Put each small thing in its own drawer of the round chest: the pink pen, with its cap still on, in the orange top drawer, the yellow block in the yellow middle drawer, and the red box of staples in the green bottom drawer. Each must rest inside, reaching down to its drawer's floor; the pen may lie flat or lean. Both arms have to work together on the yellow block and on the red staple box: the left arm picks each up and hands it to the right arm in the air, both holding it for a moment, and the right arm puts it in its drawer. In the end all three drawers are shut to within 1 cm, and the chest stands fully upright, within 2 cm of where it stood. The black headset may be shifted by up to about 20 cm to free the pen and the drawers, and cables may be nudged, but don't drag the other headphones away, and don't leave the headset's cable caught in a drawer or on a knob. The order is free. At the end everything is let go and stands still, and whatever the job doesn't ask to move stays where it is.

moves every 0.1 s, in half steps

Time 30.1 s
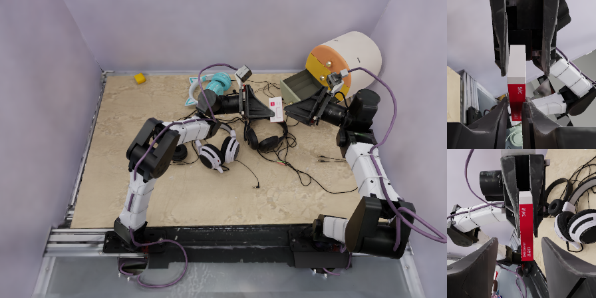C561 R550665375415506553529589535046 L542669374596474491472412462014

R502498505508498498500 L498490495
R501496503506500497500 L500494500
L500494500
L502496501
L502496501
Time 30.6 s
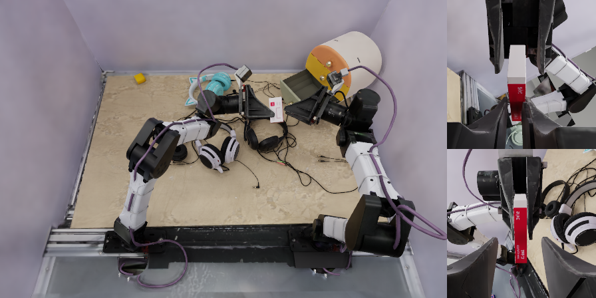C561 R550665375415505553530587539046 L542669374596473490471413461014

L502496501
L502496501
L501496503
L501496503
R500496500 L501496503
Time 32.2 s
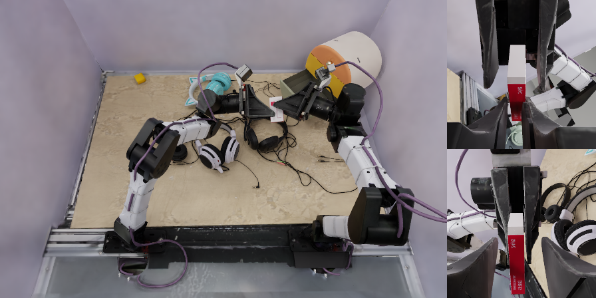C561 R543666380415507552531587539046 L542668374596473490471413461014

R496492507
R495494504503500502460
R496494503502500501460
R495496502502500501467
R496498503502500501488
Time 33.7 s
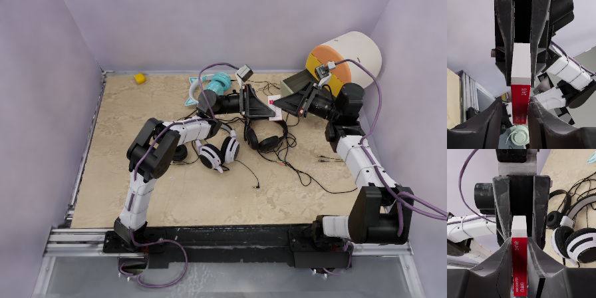C561 R542664381415504553530586542014 L542668373596473490471413461026

R505506496 L496500503
R505506496 L495498504
R505506496 L476502505500498500513
R503506495 L457504508501498498513
R502506497 L431510512503492504509
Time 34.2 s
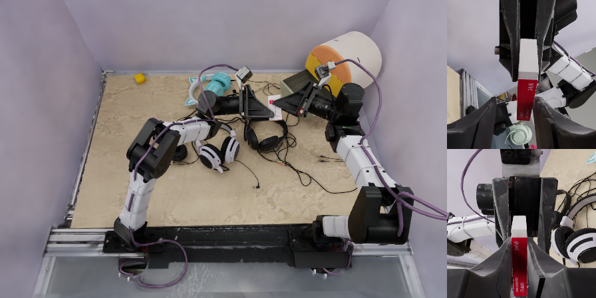C561 R542664381416504553531586542014 L541671374596474491473411463038

R502506497 L409506516505488507500
R502506497 L420492508508490507500
R504504500499498497490 L426486514513482514500
R509508505499498493490 L434490516515474522500
R521516516502500485490 L429504520512466532500
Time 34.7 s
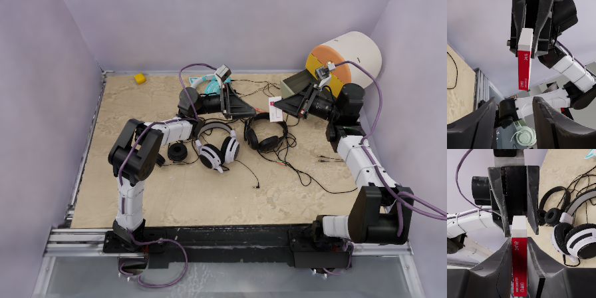C561 R543666381416507553531587538014 L527672378598482502485410460038

R532520529506500476490 L425506527513462535500
R538520539512498470490 L421516543511456538500
R539522540512496466490 L422532546507454541500
R537528537513496464490 L422546546502454542500
R537532532511494463490 L421548543502454542500
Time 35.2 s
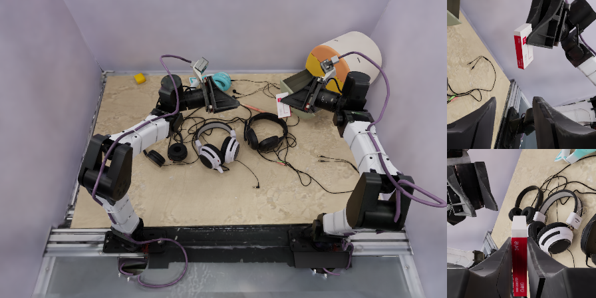C561 R551670388418519554545580540014 L513670385596501528514412454038

R540534531511494463490 L419546542502454542500
R542534535511496463490 L418544541503454543500
R544534536511498463490 L416542540503454543500
R544534536510498462490 L413540541505454544500
R544532536510498462490 L410536546506456542500
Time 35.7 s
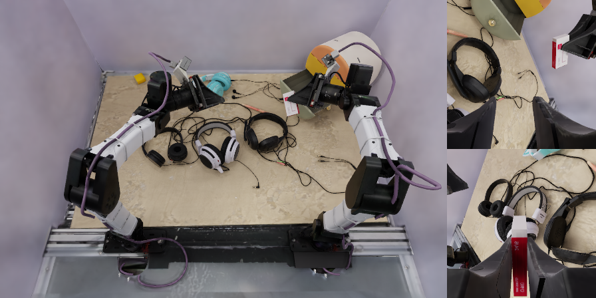C561 R558676395422532554558569543014 L499676392581523553547420463038

R545532539510496462490 L407532551507456541500
R544532536510496462490 L405526555510456540500
R544532536510496462490 L408518559513456539500
R535522524509498471490 L431498546513468530500
R535520524509498471490 L432492549514470528505
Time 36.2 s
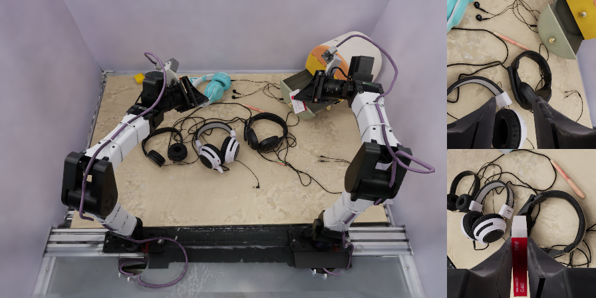C561 R565682401429545554569556545014 L485685400559540571571433478039

R536518527509498471490 L427492553516470529505
R532512529510498474490 L433494550514474524500
R533516532510496474490 L430504555513472526500
R534518530508498473490 L428512560510470526500
R532512529509496475490 L436514558510472524500
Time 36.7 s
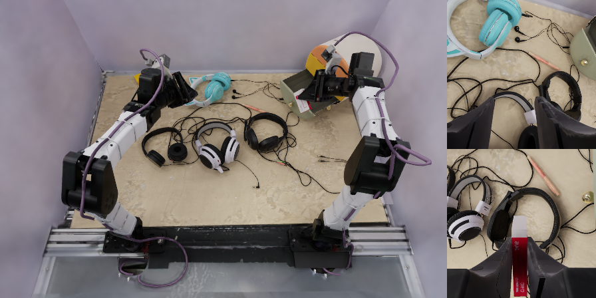C561 R570686405435552555576546546014 L474687408540544581583446488042

R535514531510498474490 L430522564509470525507
R535514531510498474490 L426524567510470528507
R535512531510498474490 L431518567510472526505
R534512533508498473490 L426516571512470527500
R536512534508496473490 L424514575512470527500
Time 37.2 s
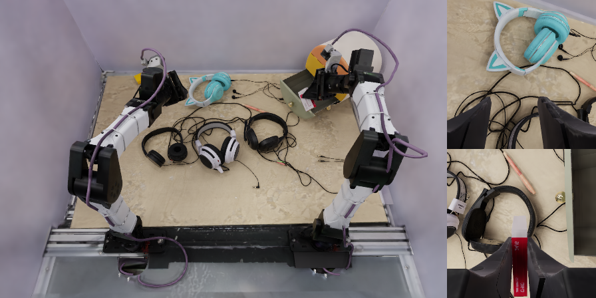C561 R576690410442559556581535548014 L462695416518549585592460504049

R535512531508496473490 L427508574516470525500
R535514531508496473490 L425508577515470527507
R538516530508498473490 L423508576517468528507
R535512531508498473490 L426502576518470526505
R535512536508498473490 L423504576518468526505
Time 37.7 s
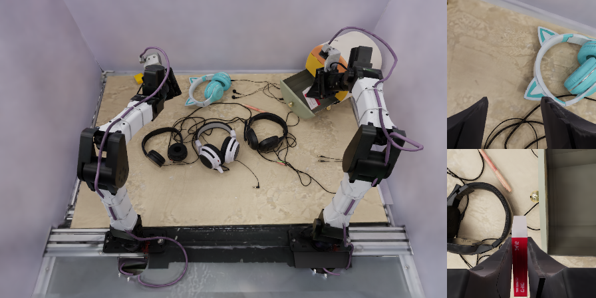C561 R581694414450565557584523549014 L451702427495549587595475520056

R536514538508498473490 L420506574517468528500
R532512536510498474490 L422504574518468526500
R530516537508496473490 L421506573515468527500
R527514542509496471490 L419508572515468527500
R525510546511496472490 L423504569515470527500
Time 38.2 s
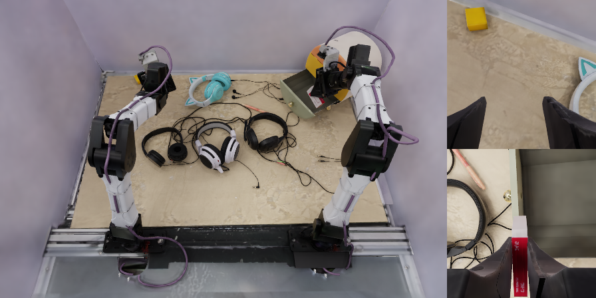C561 R587699419459570558587511548014 L439708438472544586593489535059

R524514548510496474490 L423512569514472524507
R518514549511496472490 L425518568512474523507
R514510553513494473490 L428518568514476519505
R510512556513494473490 L431526567514480517500
R508510559514494471490 L434530566513482514500
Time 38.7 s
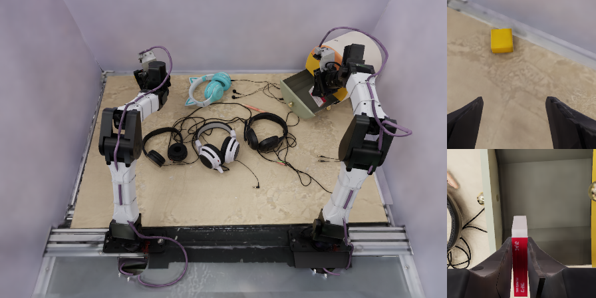C561 R590705425467575558587501549014 L428716449456538582588499547066

R509508562516496472490 L438530566511486513500
R506500551514496478490 L453516552511490509500
R503496548513496480490 L462514543510494508500
R503492545513496480490 L469510540509496505500
R502490547514496483490 L471506544511496504500
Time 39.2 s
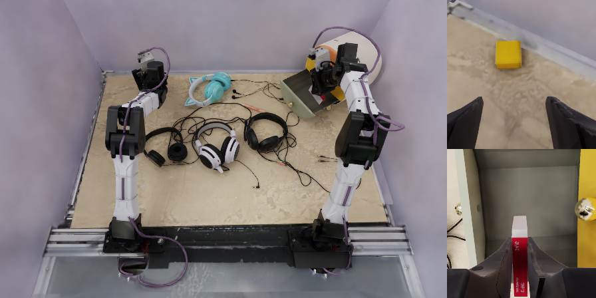C561 R592709430474577559587492549014 L421723457451534580586503551066

R497494542513496484490 L471512536510496503500
R497494537512496486490 L473516528506498501500
R498490536512496486490 L475512525506498501500
R498486536512494486490 L478504527509498500500
R497484535511494488490 L482504524508500502500
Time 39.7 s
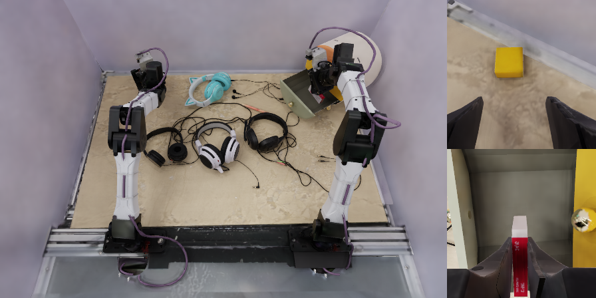C561 R592711433477577559586488549014 L419726460450534580585503553066

R495486534511494488490 L482508524506500501500
R494490531510496490490 L482508524506500501500
R494490527510496490490 L484504521506500501500
R494486527509496491490 L487502516
R495482525511496492490 L489500512
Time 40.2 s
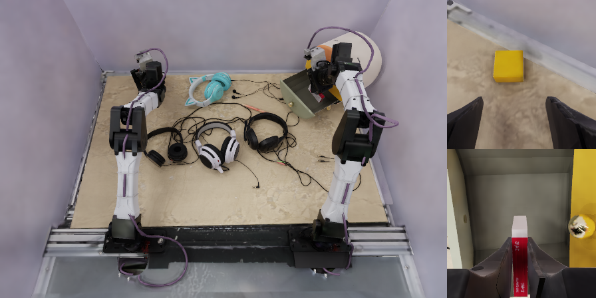C561 R592712434479577560586486549014 L417728462449533579585503553066

R494482524511496492490 L490498513
R495484522510494494490 L490498513
R493484521510494494490 L491500511
R494486519508496493490 L491500509
R496488516507498495490 L494500506
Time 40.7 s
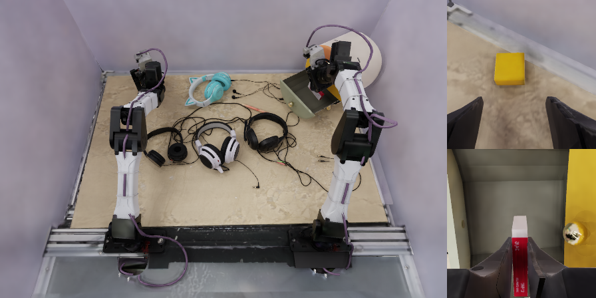C561 R592710436479576561585483550014 L416728463449532579585503553066

R500494509 L499494506
R503500504 L502492505
R504502500 L504494505
R503502499 L503498502
R502504497
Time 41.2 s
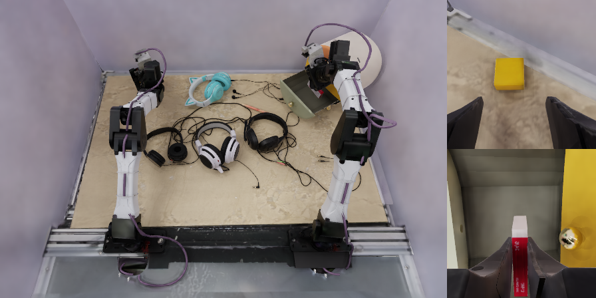C561 R591709437480575563584480550014 L416727464449531580585502553066

R502502497 L503504499
R501502498 L503504499
hold
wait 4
R494522503
R487542511
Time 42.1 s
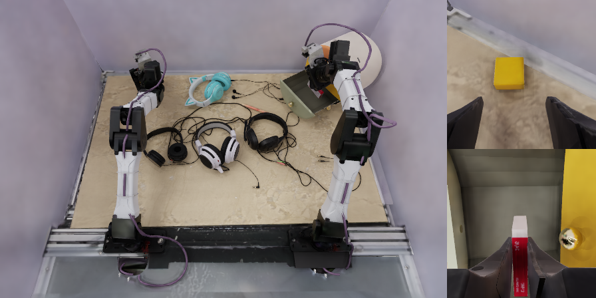C561 R591709438480575564584479550014 L416728464449531580585502553066

R486562513496500500490
R484580512492500498490
R484582507489500499490
R488576505490502497490
R492558502492502498490
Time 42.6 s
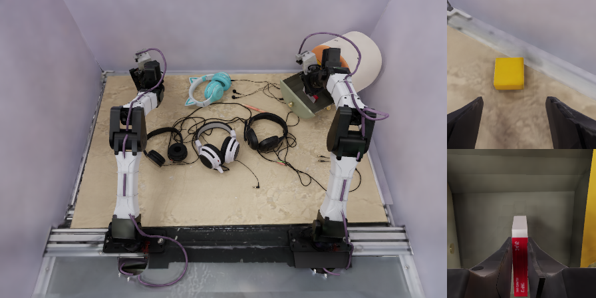C561 R590722440481578560584480551014 L416727464449531580585502553066

R494544499
R493530496
R493522496
R492516498
R491514495
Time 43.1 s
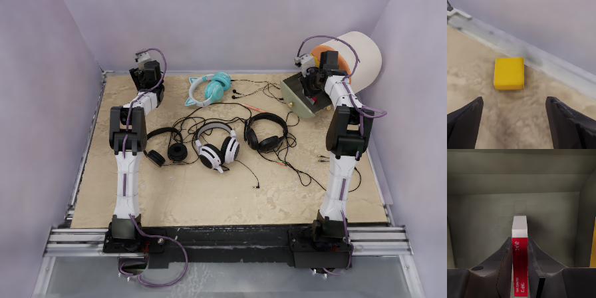C561 R591725441482578560584480551014 L416727464449531580585502553066

R491516495497500501515
R490516492497500501515
R490516492497500501513
R491514491
R494504494
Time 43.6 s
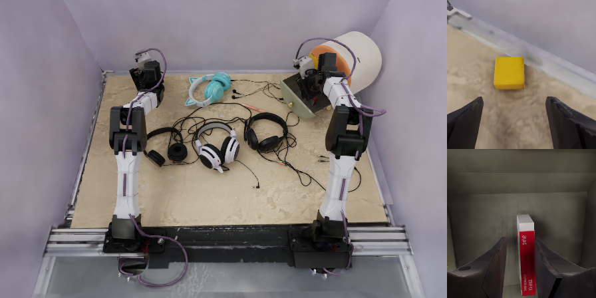C561 R590727440482579559584480551027 L416728464449531580585502553066

hold
hold
R501458494509502505500
R504418489517500510500
R503380483524502514500
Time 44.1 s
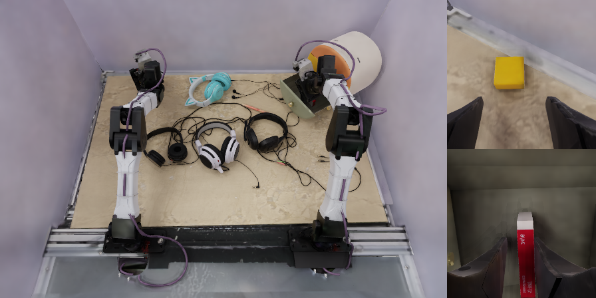C561 R589728438481579559584482551027 L416728464449531580585502553066

R502336488534500517500
R504352500533500514500
R500380491531510510500
R492418477526518507500
R478454453520532504500
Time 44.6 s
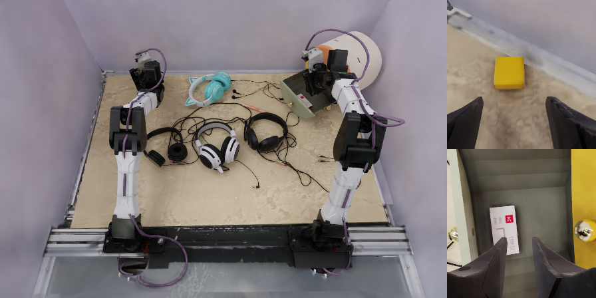C561 R588710433481569570588480543027 L416728464449531580585502553066

R471454449523542499500
R463444455530550496500
R467438461535556494500
R477442462536560493500
R487450461533564493500
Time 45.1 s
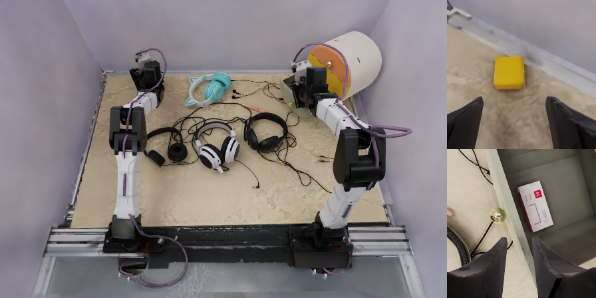C561 R577709420501563578595474519027 L416728464449531580585502553066

R493462464533566493500
R496470466532568495500
R501484469531570494500
R507494472531570494500
R510508478532570492500
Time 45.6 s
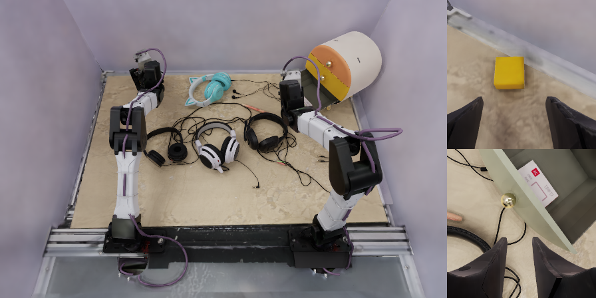C561 R571710412530552580594470484027 L416728464449531580585502553066

R512528482529570493500
R518548487524568493500
R523554488523566492500
R536538497523560492500
R541520509524554493500
